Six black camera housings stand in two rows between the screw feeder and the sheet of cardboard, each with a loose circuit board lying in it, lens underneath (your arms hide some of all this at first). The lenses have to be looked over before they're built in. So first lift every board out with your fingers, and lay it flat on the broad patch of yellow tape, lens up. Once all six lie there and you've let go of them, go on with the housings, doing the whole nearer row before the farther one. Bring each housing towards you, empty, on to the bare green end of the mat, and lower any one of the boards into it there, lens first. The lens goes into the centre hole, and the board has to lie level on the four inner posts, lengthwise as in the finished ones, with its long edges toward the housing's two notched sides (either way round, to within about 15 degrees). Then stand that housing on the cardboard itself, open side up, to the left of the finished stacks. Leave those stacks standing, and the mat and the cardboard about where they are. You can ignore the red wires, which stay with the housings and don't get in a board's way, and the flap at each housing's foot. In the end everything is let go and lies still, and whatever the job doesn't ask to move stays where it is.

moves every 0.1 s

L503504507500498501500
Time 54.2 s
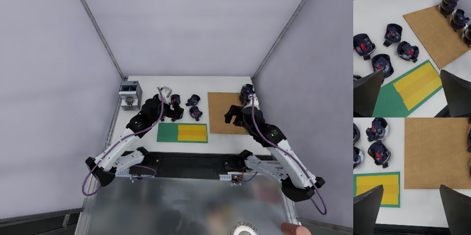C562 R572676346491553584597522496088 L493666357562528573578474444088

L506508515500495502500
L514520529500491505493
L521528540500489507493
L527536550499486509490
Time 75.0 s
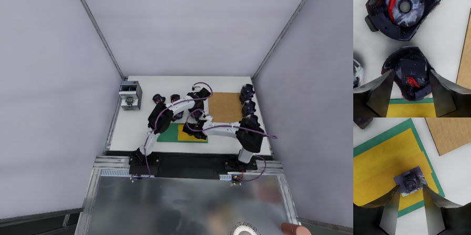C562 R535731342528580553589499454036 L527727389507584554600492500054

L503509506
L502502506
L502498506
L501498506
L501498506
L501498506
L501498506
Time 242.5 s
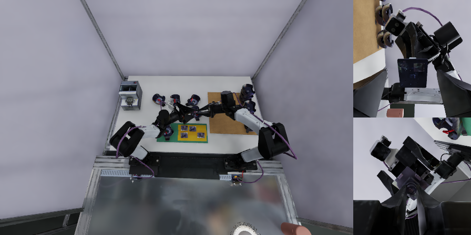C562 R524691361412543519516565425015 L518690360584502554501400503078

L500498501
L500497501
L500497500
L500498500
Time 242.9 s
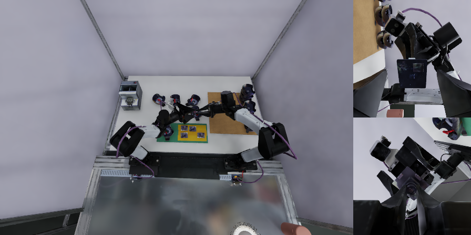C562 R524691361412543519516565425015 L519690360584502554500400503078

hold
hold
hold
hold
hold
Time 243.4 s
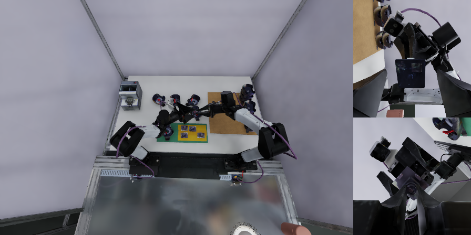C562 R524691361412543519516565425015 L519689360584501554500400502078

L500501500500500501460
L500501500500500501460
L500501500500500501461
L500500500500501500487
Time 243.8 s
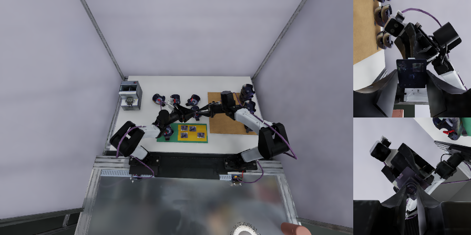C562 R524691361412543519516565425015 L519690360584501555500400502041

L500500500500501500488
L500500500500500500488
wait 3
R500500500500500500518
R500500500500500500518
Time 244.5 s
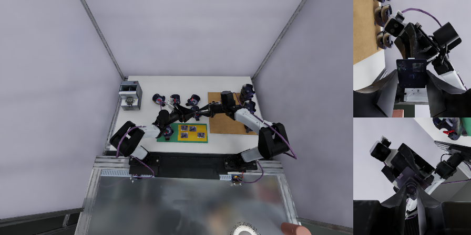C562 R524691361412543519516565425023 L519689360584501555500400502040

R500501500500500500516
hold
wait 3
R509501501500499499500 L492504498498500502490
R518502501 L484508496497500504490
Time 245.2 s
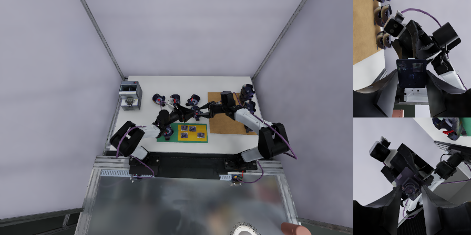C562 R525691361412544519516565426032 L518690361584502555500400503040

R520504500505496493505 L478515495495498510490
R519504497510492487505 L473520493493497515490
R508501493518486481510 L471528489492496521490
R502498495526483476507 L470538487489495525490
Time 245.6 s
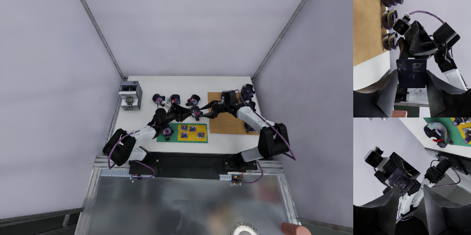C562 R529693362416551520526570433039 L512688360581509558509400503040

R500500495529482473512 L467544487488494529490
R498504493530481470508 L465546489487492530490
R499506492530481469512 L461544491487491532490
R500505495530481469507 L459540492488490534490
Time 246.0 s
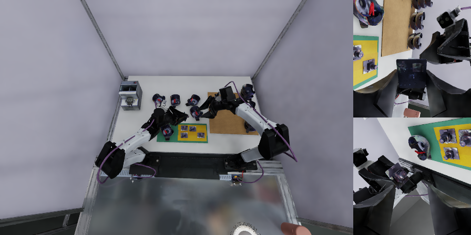C562 R528693360427564523554575462053 L505696356573533560532406512040

R502503497531481469512 L453540491488488537490
R502500498532482469507 L448542489487487540490
R503498499533482469512 L442545486487486544490
R503497500533483469507 L438546484486486546490
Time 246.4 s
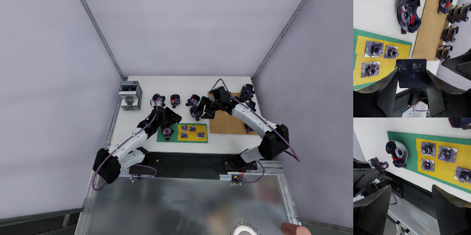C562 R526696358441575529577563494066 L493702355551558564558422524040

R504492501534483470512 L438544482486487547490
R504487503535483471507 L438541481487487547490
R503484504535483473511 L445540484487488543490
R503482504535484474507 L451538485487490538490
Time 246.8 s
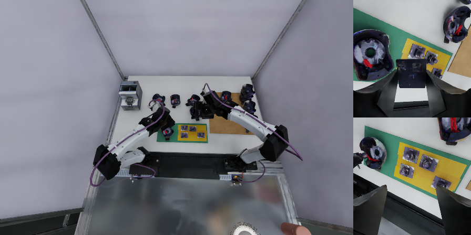C562 R524698355454579540589538526079 L482711352519578560579452537040

R503481505531487478509 L461537488487492531490
R502481506527489482500 L470534491488494526490
R502482507522492487500 L480533493487496521490
R502484508518494490500 L486532495487497518490
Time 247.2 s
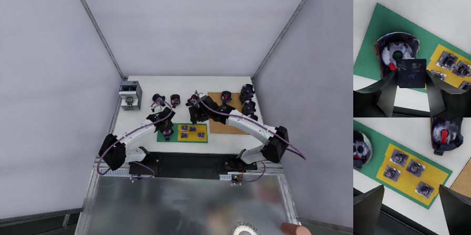C562 R524697354462577551589515543085 L476721351499587549586476544040

R502485506513496494500 L488527496489498515490
R502486505510498497500 L488523495490498512490
R501487504508499499500 L488515495493498510490
R501487503507499500500 L489510495495498508490
